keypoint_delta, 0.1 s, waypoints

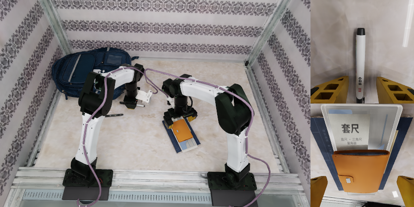R 142 811 440, 10 97 -20, 93 -2 37, 92. L -98 854 577, -1 100 -2, -15 -2 -99, 33. Camera 870, 2 83 56, 100 -3 0

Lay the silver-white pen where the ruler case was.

R523434491490501507498503509 L501507502501500508499498499
